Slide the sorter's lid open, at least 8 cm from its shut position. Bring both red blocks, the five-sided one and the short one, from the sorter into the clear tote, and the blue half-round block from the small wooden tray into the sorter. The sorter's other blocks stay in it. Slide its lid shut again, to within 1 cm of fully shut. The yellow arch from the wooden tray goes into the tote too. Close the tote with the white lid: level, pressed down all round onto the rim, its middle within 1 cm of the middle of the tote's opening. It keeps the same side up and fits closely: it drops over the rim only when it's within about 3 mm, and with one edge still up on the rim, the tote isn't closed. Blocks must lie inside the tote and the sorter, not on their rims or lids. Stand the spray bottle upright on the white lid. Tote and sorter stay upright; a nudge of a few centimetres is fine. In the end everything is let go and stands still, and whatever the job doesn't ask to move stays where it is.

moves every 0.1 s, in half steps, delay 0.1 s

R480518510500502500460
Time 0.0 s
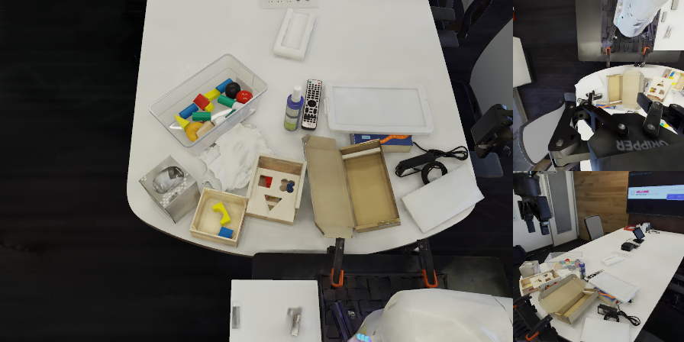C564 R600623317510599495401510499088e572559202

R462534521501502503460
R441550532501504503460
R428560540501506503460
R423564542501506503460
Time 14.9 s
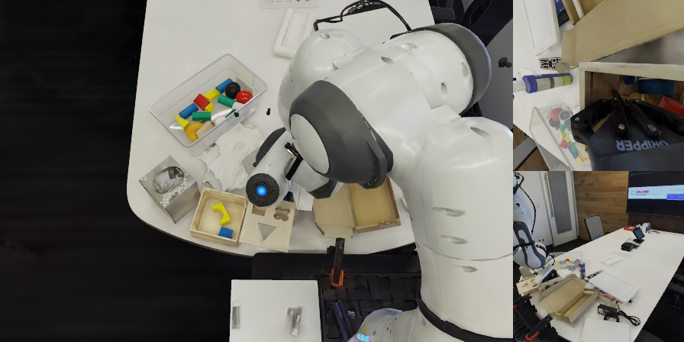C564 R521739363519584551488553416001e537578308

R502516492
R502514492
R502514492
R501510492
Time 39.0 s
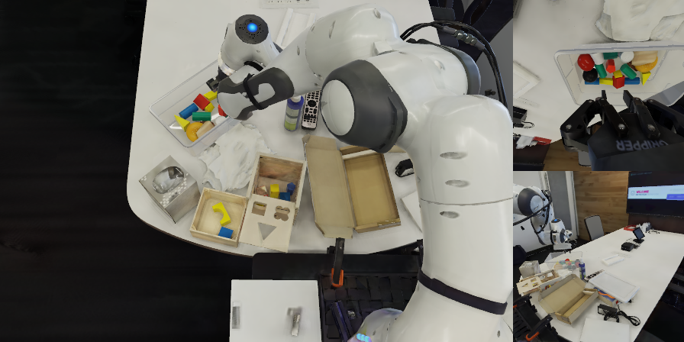C564 R478710424477591534423504436041e550594323

R554466410480550502500
R550486415480552502500
R545494420482552503500
R541496425484552503500
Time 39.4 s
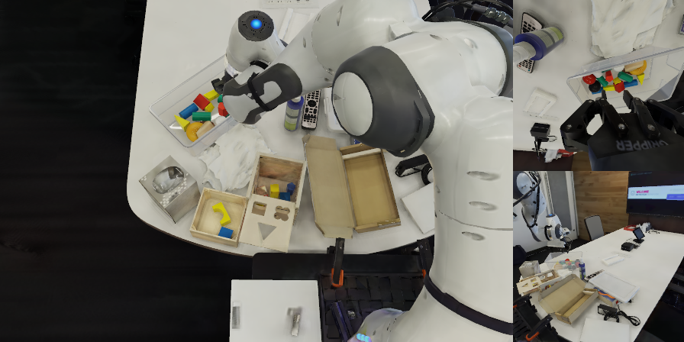C564 R486705413484594531410499456041e550580316

R538494428484554503500
R537492432484554503500
R535492431484554503500
R534492433484552503500
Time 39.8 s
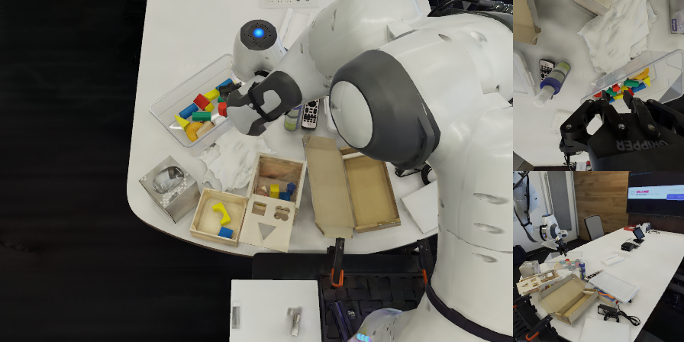C564 R494705403491596527402495483041e547573309

R534492433486552504500
R532492433486552506500
R532494433484552505500
R530494432484552505500
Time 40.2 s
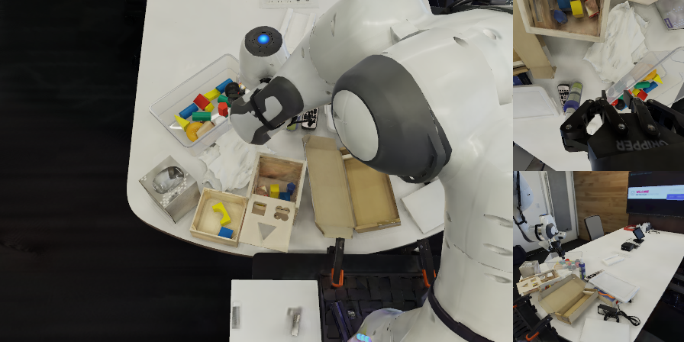C564 R501706394496597522401493511041e547568304

R530492434484552503500
R530494434484552503500
R528494433486552506500
R528498431486552506500
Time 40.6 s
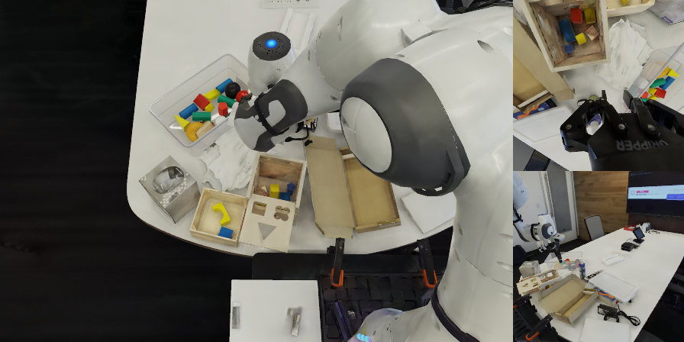C564 R509706384500599515408494538041e547563299

R531502430486552506500
R534508429484552505500
R531510430486548504500
R519508449491536503500
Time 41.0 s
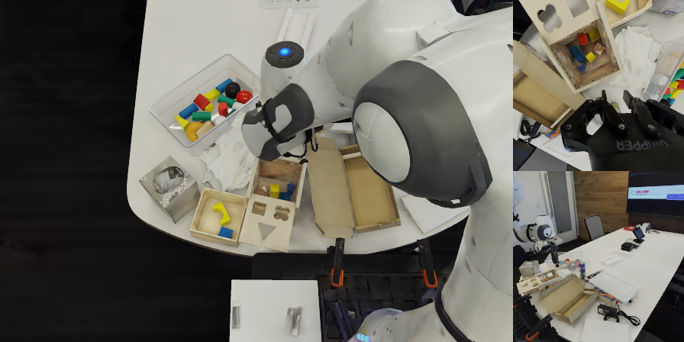C564 R517708373501600508422496562041e549560295

R512508458492528504500
R507508466494524504500
R503508472494520504500
R500508479496518505500
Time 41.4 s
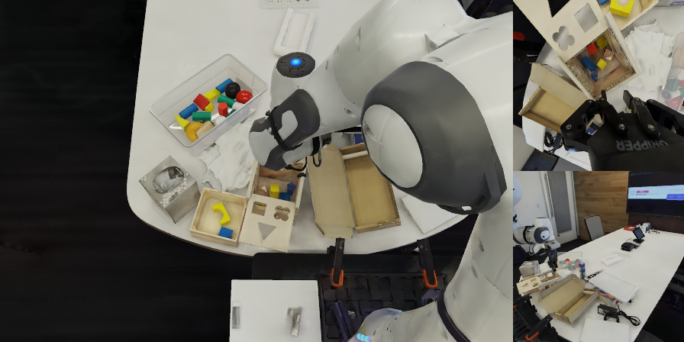C564 R522710365502600503432500574041e550558293

R495504488498514506500
R493504496501510504500
R492502499501508504500
R491504503501508504500
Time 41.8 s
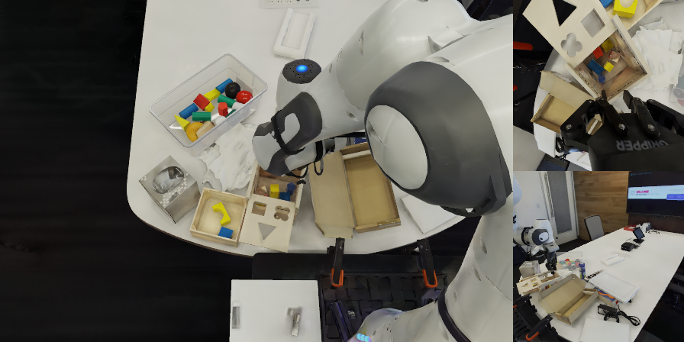C564 R525712360502600500438502578041e551558293

R489504503503508505500
R488504505503508505500
R487502508503506505500
R483498513503502505500
